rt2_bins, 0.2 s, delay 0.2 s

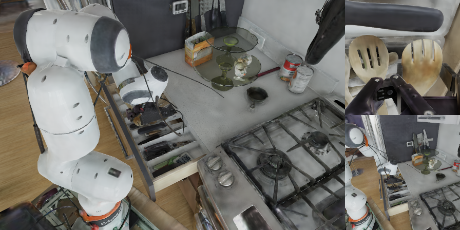R 372 219 -65, -8 39 -92, -92 33 22, 55. Camera -89 -359 779, 52 41 -75, 62 -78 0

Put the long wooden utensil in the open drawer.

0 128 128 126 129 129 128 50
